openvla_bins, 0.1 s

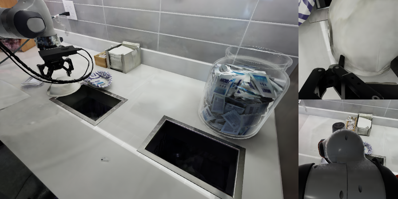R -442 -94 735, -2 81 58, -69 41 -60, 76. Camera 395, 2 -80 -60

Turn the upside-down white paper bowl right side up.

128 128 128 128 128 128 218
